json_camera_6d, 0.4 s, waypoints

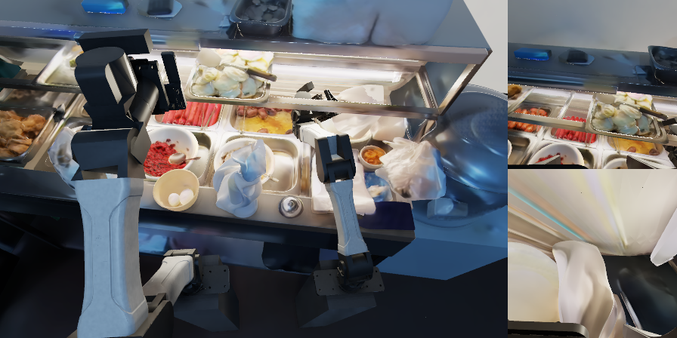R 339 -222 1066, 88 -40 25, 25 -6 -97, 73. L -189 -161 555, -3 -70 71, 100 -6 -1, 74. Camera 842, -2 -55 -83
{"right": {"position": [0.339, -0.222, 1.066], "rotation": [-0.402, -0.914, -0.048, 0.252, -0.060, -0.966], "gripper": 0.073}, "left": {"position": [-0.189, -0.161, 0.555], "rotation": [-0.053, -0.711, -0.702, 0.998, -0.061, -0.013], "gripper": 0.074}}

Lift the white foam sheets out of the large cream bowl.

{"right": {"position": [0.333, -0.224, 1.071], "rotation": [-0.422, -0.905, -0.044, 0.265, -0.076, -0.961], "gripper": 0.074}, "left": {"position": [-0.189, -0.161, 0.555], "rotation": [-0.052, -0.710, -0.702, 0.998, -0.060, -0.013], "gripper": 0.074}}
